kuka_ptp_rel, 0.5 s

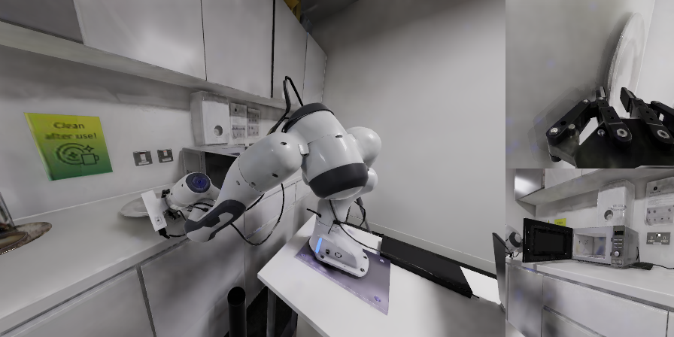R joints -69 -58 116 -121 28 185 131, 541 481 26, 83 11 -54, 54 7 84, 31. Camera -139 627 353, 67 -70 -24, -72 -69 0

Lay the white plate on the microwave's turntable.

PTP_REL {A1 0.01, A2 -0.16, A3 0.01, A4 0.10, A5 0.24, A6 -0.02, A7 -0.13}
GRIP(30.1)
